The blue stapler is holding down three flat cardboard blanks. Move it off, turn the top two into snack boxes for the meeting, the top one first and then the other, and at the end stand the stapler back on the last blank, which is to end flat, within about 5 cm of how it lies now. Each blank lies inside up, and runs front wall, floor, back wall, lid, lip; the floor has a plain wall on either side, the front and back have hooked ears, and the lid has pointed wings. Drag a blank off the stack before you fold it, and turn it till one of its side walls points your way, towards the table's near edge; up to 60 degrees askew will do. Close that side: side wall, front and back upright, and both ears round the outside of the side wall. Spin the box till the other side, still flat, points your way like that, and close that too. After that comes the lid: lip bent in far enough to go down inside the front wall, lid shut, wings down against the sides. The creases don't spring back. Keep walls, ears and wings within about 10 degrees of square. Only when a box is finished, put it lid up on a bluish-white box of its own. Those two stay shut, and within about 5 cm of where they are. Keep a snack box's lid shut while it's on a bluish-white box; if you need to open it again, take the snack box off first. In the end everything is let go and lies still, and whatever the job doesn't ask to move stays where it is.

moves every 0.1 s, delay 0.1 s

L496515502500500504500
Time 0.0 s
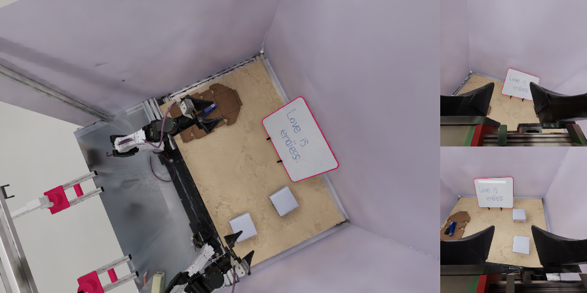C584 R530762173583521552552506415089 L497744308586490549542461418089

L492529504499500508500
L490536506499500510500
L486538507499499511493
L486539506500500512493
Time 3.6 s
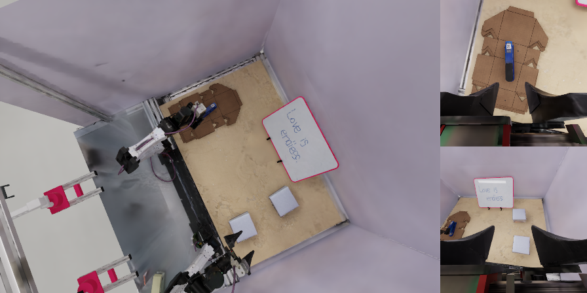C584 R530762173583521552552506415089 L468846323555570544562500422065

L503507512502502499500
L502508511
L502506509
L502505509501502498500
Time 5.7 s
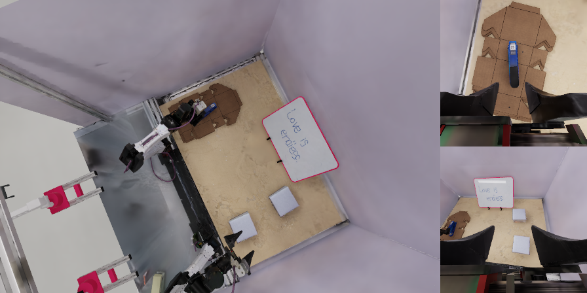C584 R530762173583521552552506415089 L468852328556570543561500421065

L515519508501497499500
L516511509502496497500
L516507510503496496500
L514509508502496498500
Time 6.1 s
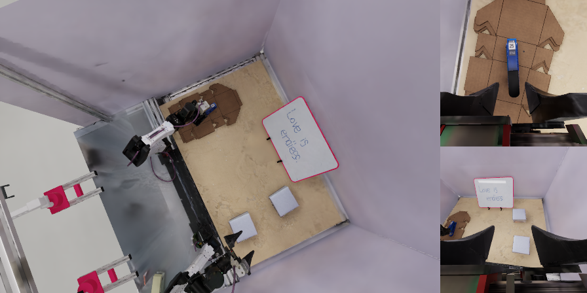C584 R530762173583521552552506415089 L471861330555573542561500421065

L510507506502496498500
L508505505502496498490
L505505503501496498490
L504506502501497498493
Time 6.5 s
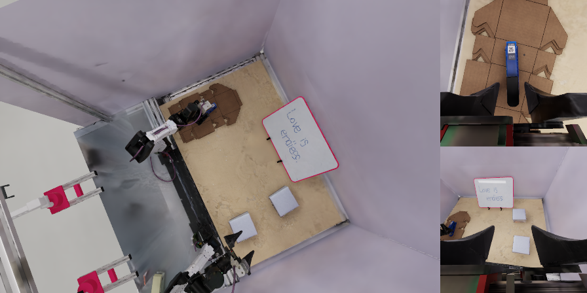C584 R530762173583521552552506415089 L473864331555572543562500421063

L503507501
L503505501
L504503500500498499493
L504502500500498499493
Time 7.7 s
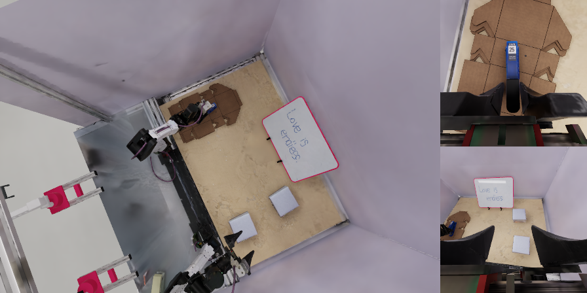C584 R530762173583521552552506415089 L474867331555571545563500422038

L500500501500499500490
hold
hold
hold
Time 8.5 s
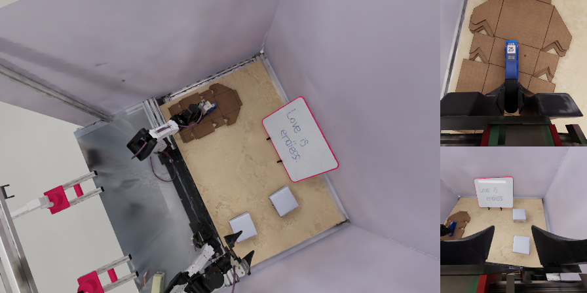C584 R530762173583521552552506415089 L474868331554571545564500423026

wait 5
L502489502
L503479503
L510474509
L516470514
L528470524503501497490
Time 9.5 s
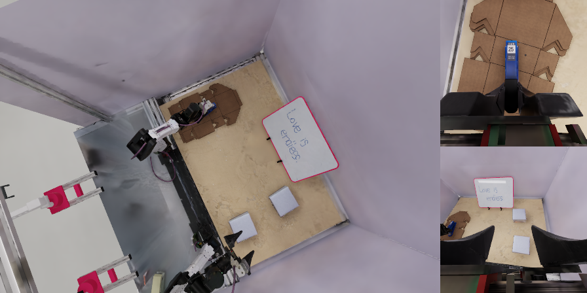C584 R530762173583521552552506415089 L474865332552574543564500423026

L535474530503501496490
L537481531502501497490
L538484531502501497490
L540482532503501496490
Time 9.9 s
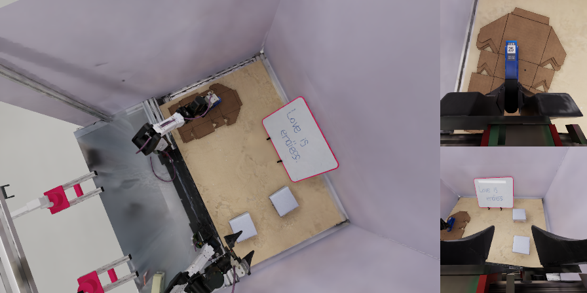C584 R530762173583521552552506415089 L483861339551574543564500423026

L542481534503501496490
L543482535504500495490
L543484535503500495490
L539486532503500496490
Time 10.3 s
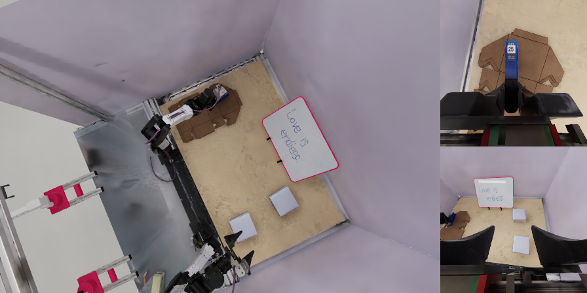C584 R530762173583521552552506415089 L492860348551574543564500423026

L538487532503501496490
L539486533503501496490
L539486532503501496490
L541486533503501496490
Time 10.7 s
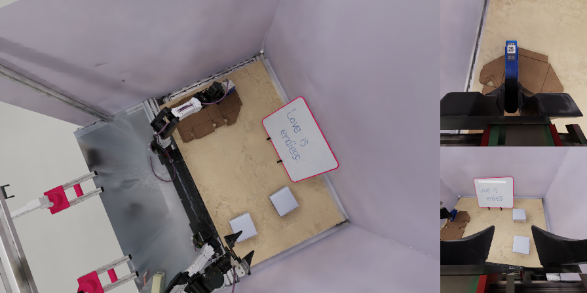C584 R530762173583521552552506415089 L504860358551574543564500424026

L540486532503501496490
L538486530503501496490
L538486531503500496490
L538487531502500497490
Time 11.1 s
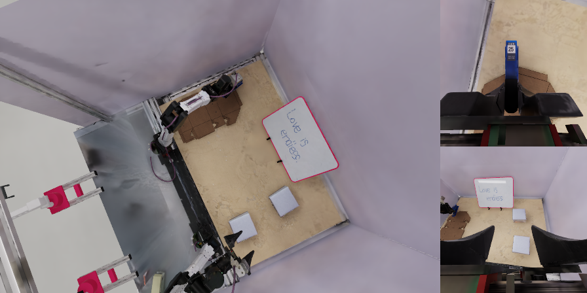C584 R530762173583521552552506415089 L515861368552574544564500423026

L535486528502500497490
L535488528502501497490
L534488527502501497490
L535491529502501497490
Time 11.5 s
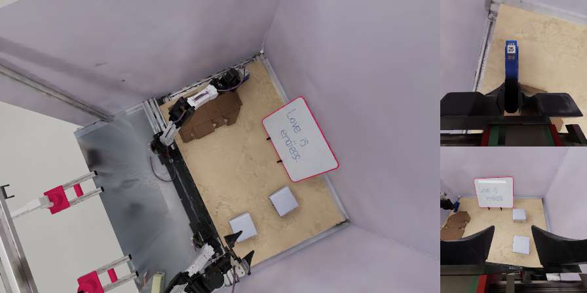C584 R530762173583521552552506415089 L525861377552574544564501424026

L535494528502501497490
L531500524
L529504521
L522506516
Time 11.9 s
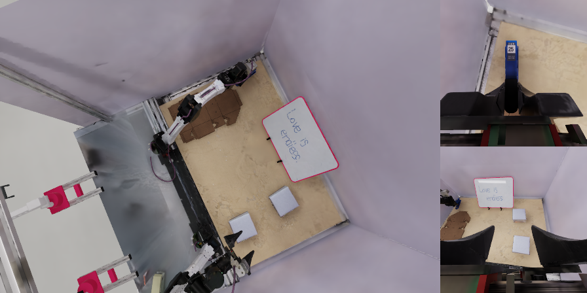C584 R530762173583521552552506415089 L535864386552573545564501424026

L517505511
L510502505
L508498504502501497490
L505500502501501497490
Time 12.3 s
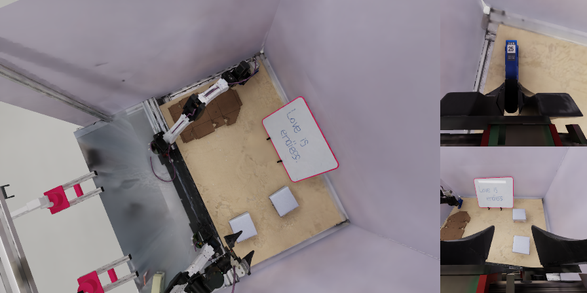C584 R530762173583521552552506415089 L539869390552573544564501423026

L505503502501501497490
L505503502501501497490
L506502501501501497490
L505502500
L505502500
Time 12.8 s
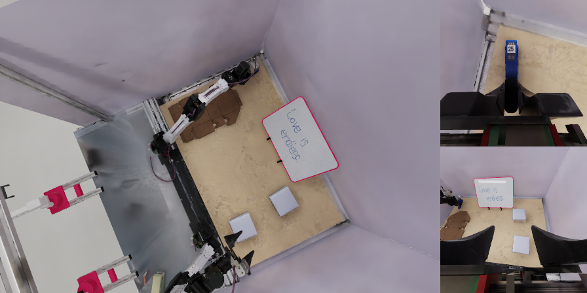C584 R530762173583521552552506415089 L539869390552573545565501424026

L504502500
L504501500
L504501499
L502501499500501499514
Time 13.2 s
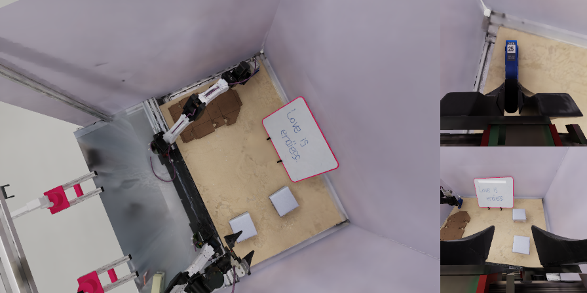C584 R530762173583521552552506415089 L540870390553572545565501424026

L501501499500501500509
L500501499500501500508
L500501498
L499501498
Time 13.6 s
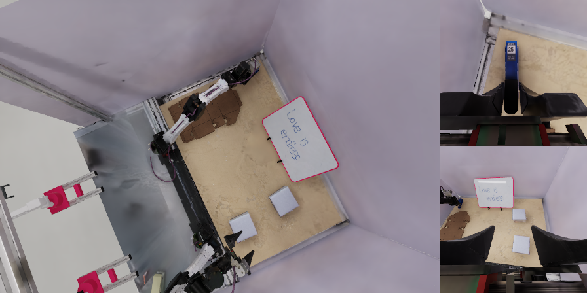C584 R530762173583521552552506415089 L540870391554571546565500424035

L499499498
L499498499
L500497500500500501518
L500497500500500500518
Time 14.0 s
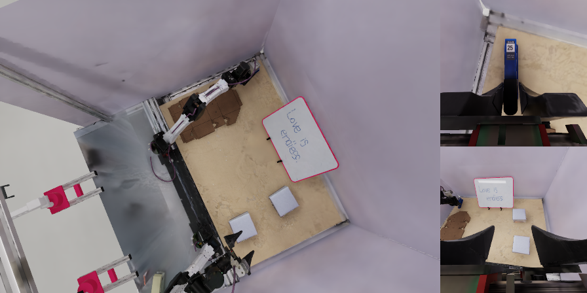C584 R530762173583521552552506415089 L540871390554571545564500423037

L500496500500500500513
L500496500
L500496500
L500496500
L499493500500500500509
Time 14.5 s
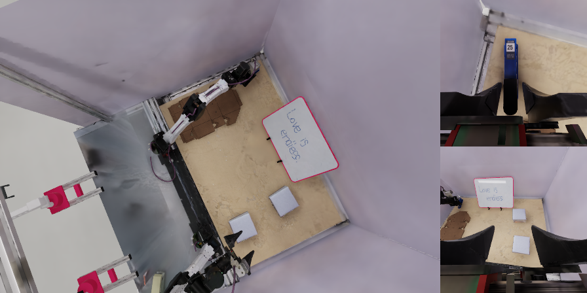C584 R530762173583521552552506415089 L540871390554571545564500423052

L498490499500500500509
L494475495501500500507
L489460491
L482445485
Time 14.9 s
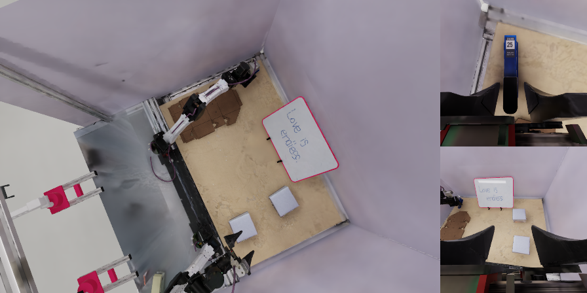C584 R530762173583521552552506415089 L539872389552573544564500423061

L478431482502500498500
L475425479503500497500
L473429477503500497500
L478455481
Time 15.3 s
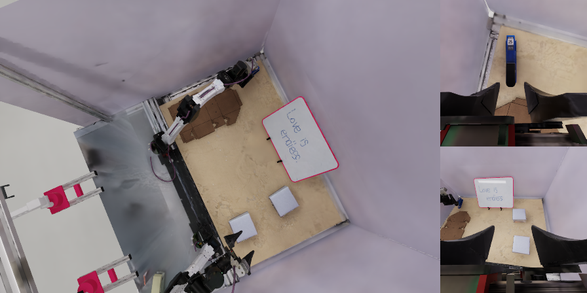C584 R530762173583521552552506415089 L533855384553572544564500423061

L486478488
L494496495
L495509496
L495509496
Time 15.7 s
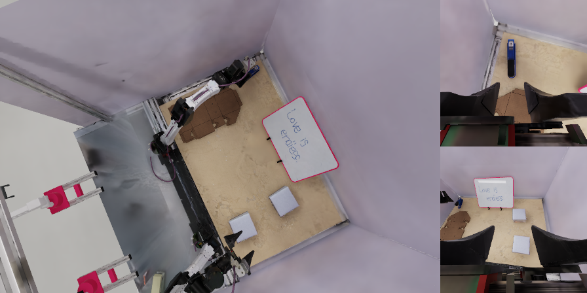C584 R530762173583521552552506415089 L530844381555570546564500423061

L496508496
L497506497
hold
L500497500
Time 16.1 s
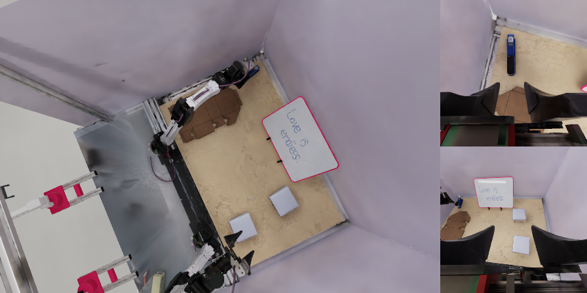C584 R530762173583521552552506415089 L529847380553572545564500423061

L500497501
L500497501
L500497501
L500497500
L500497500
L500498500
L500497501
L500497501
L500497501
L501497500
L501497500
L501497500
L500497501
L500497501
L500497500
L501497500
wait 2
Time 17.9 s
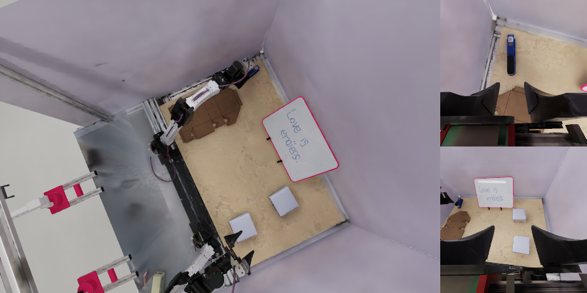C584 R530762173583521552552506415089 L529846380553572545564500423061

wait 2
L492501490497496500500
L483502480493491501500
L474503470489487501500
L471499466486483501500
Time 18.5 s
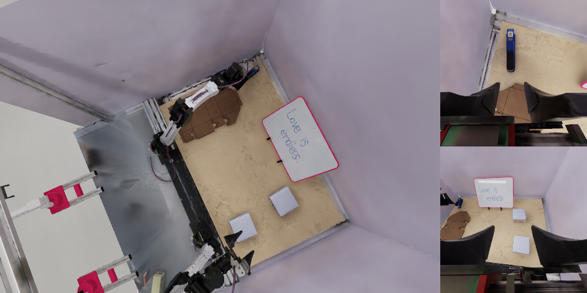C584 R530762173583521552552506415089 L527848377552573544565499424061

L477500475489485501500
L475505474487483502500
L471512471485482503500
L472516472485484504500
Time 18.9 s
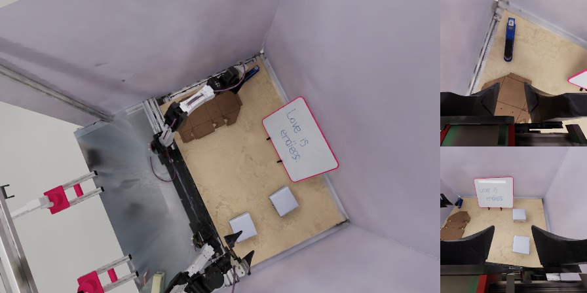C584 R530762173583521552552506415089 L520844368548577543574491433061

L469514469484483505505
L469510468484481504505
L472510471485483504500
L469511468484482505500
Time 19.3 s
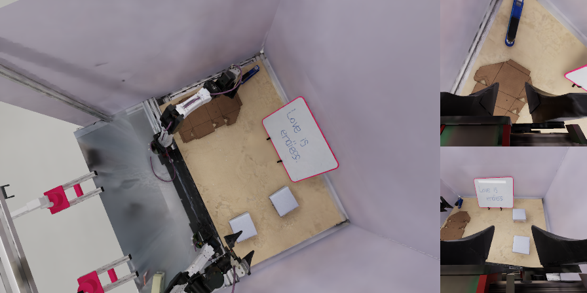C584 R530762173583521552552506415089 L513846359541583538582485445065

L468511467484481505500
L470514470485483506500
L467514467484482506500
L467513466484482506500
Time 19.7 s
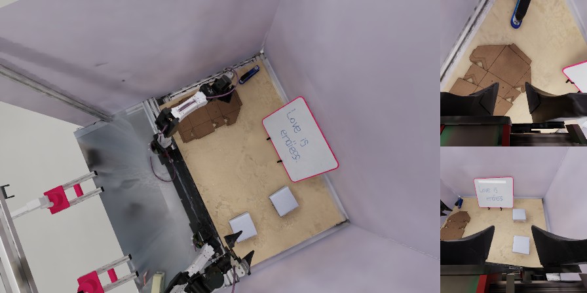C584 R530762173583521552552506415089 L506846351536587534589480458066

L468514468485483506500
L467513465484483506500
L466513464484482506500
L468514465484483506500
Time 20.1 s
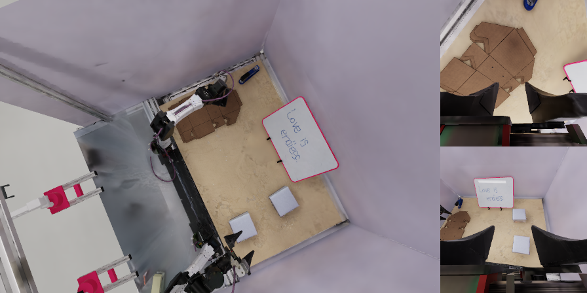C584 R530762173583521552552506415089 L498846342530591529594478473066

L466514462483483507505
L466513461483483507505
L467514463484484507500
L465514460484484507500
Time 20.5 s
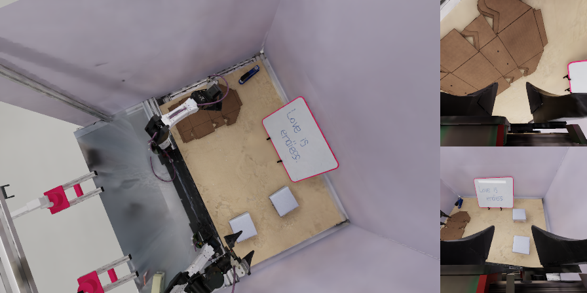C584 R530762173583521552552506415089 L490847333525594523597478489070

L464514460484483507500
L467514464485485507500
L466514463486485508500
L465515462486485509500
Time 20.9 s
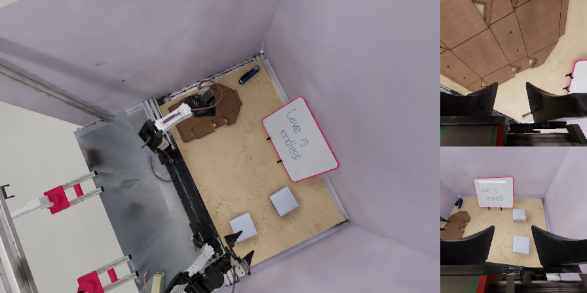C584 R530762173583521552552506415089 L482848324521596517598478503070

L466516464487486509500
L464516462487485510500
L463516462488485510500
L460518461488485511500
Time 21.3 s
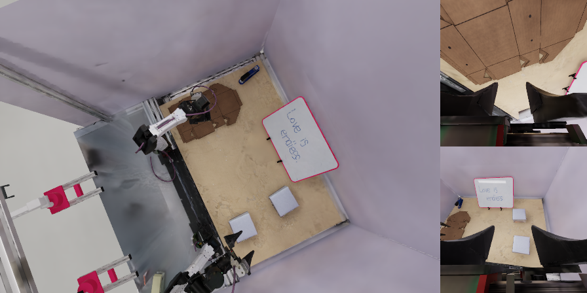C584 R530762173583521552552506415089 L475850316518598513597480513070

L458520460488484512500
L457520460488484513500
L460520463488485513500
L461522466489486513500
